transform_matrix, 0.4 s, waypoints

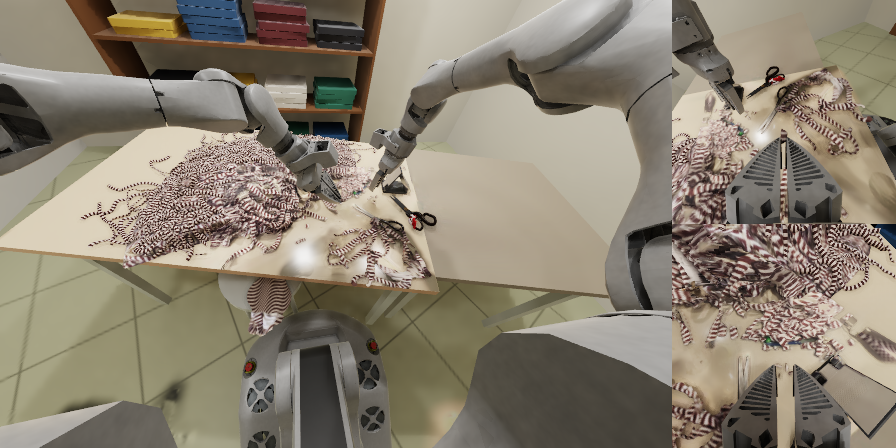R 644 -285 63, 15 14 -98, 66 -75 0, 29. L 510 -103 133, 3 -59 -80, -95 24 -21, 7. Base. Head -10 51. Camera 47 13 592, 61 -16 -77, -15 -98 9
right matrix: 0.734 0.662 0.153 0.644 0.647 -0.750 0.136 -0.285 0.205 -0.001 -0.979 0.063; gripper: 0.029
left matrix: -0.323 -0.946 0.028 0.510 -0.767 0.245 -0.593 -0.103 0.554 -0.213 -0.805 0.133; gripper: 0.007
base: 0.000 0.000 0.000
head: -0.180 0.898

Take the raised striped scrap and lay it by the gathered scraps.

right matrix: 0.734 0.662 0.152 0.644 0.646 -0.750 0.145 -0.285 0.210 -0.008 -0.978 0.064; gripper: 0.031
left matrix: -0.040 -0.999 0.001 0.507 -0.803 0.032 -0.596 -0.092 0.595 -0.024 -0.803 0.123; gripper: 0.003
head: -0.180 0.894
